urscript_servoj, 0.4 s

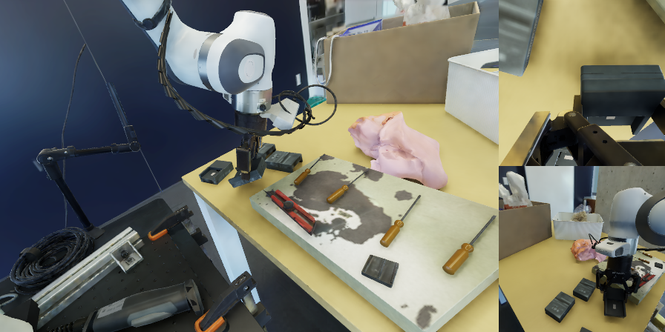R joints -27 40 37 -117 -18 138 -112, 537 127 57, -17 17 -97, -76 -65 2, 66. Camera 294 -361 377, 39 78 -49, 81 -55 -22
servoj([-0.4768, 0.6986, 0.6375, -2.0335, -0.3213, 2.4163, -1.9461])
rq_move(61)

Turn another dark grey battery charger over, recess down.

servoj([-0.1664, 0.5347, 0.3828, -2.1510, -0.5926, 2.5968, -1.4139])
rq_move(178)
